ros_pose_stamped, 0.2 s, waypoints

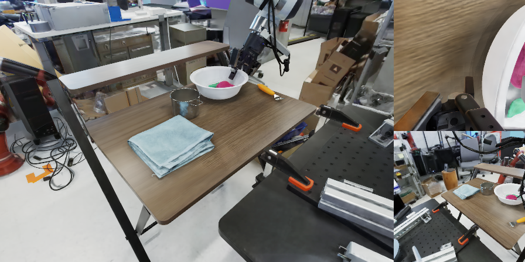R 691 -145 44, 8 54 -84, 15 82 55, 46. Camera 181 468 372, 63 -51 -59, -64 -77 -2
pose: {position: {x: 0.6910, y: -0.1453, z: 0.0442}, orientation: {x: 0.085, y: 0.955, z: 0.284, w: 0.017}}
gripper: {position: 0.0462}

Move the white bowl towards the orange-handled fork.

pose: {position: {x: 0.6944, y: -0.1475, z: 0.0412}, orientation: {x: 0.084, y: 0.957, z: 0.276, w: 0.023}}
gripper: {position: 0.0059}
